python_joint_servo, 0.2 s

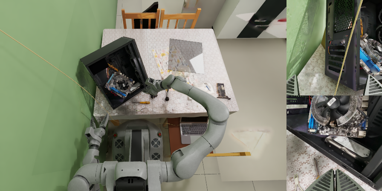R joints 45 -51 -126 -102 76 -32 30, 564 -72 170, 20 52 -83, 94 -34 1, 2. L joints 142 -18 -9 -168 -16 30 -10, 356 267 181, 94 2 -35, 14 -94 30, 119. Camera 60 -46 1242, 40 -1 -92, -2 -100 1
right.servo_j([0.790, -0.898, -2.200, -1.777, 1.332, -0.561, 0.522])
right.gripper.move(0.002)
left.servo_j([2.476, -0.306, -0.153, -2.936, -0.286, 0.523, -0.176])
left.gripper.move(0.119)

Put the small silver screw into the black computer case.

right.servo_j([0.741, -0.933, -2.159, -1.851, 1.493, -0.574, 0.283])
right.gripper.move(0.000)
